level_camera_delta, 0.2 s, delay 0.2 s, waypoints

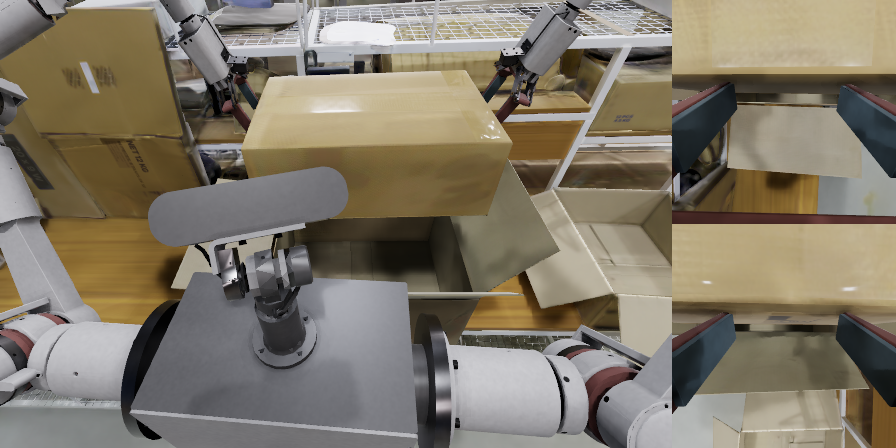R 302 344 666, -36 93 11, 2 -11 99, 74. L -184 346 676, 35 93 9, -1 10 -99, 73. Base. Head 18 45. Camera 981, -2 70 71, 100 3 0

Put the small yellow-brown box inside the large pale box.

R500500500500500500499 L500500500500500500499 B498490498 E499500
